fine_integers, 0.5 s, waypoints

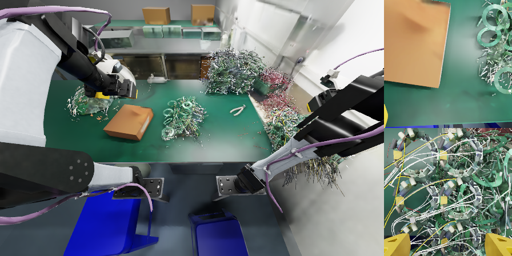R 217 -509 265, 36 -3 -93, 0 -100 3, 52. L 270 264 297, 44 -3 -90, -4 -100 1, 93. Camera -85 -1 552, 61 -2 -80, -3 -100 1
21732,-50923,26527,30551,23,5632,5233,27045,26425,29690,30371,-522,7102,9300

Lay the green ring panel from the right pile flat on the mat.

23451,-50278,19985,31150,-202,407,5150,27044,26423,29692,30371,-523,7102,9300
